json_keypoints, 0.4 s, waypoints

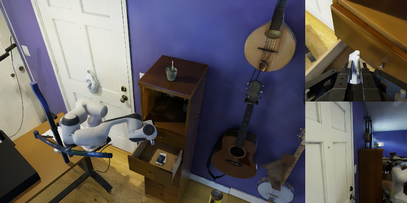R 433 175 -411, -34 47 -82, 63 76 18, 12. Camera 1179 -681 856, -50 59 -64, 77 64 -1
{"arm": {"points": [473.3, 118.9, -312.4, 423.0, 162.8, -413.4, 443.0, 187.0, -407.8]}}

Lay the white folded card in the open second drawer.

{"arm": {"points": [441.1, 114.5, -468.5, 410.0, 164.7, -573.5, 423.5, 178.8, -568.8]}}
